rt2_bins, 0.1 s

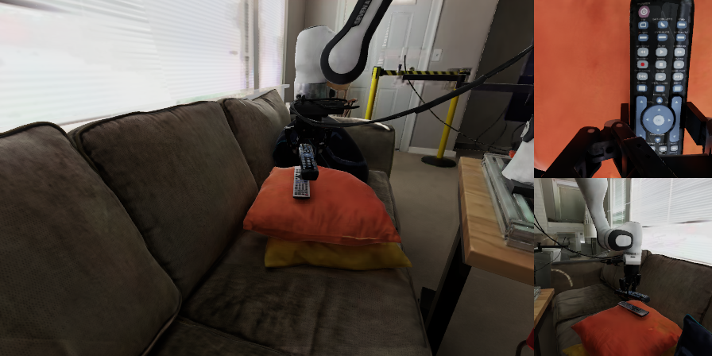R 533 93 286, -3 -2 -100, 85 53 -4, 49. Camera 215 787 537, 51 -77 -39, -83 -56 1

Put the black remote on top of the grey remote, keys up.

0 129 127 123 128 128 127 229
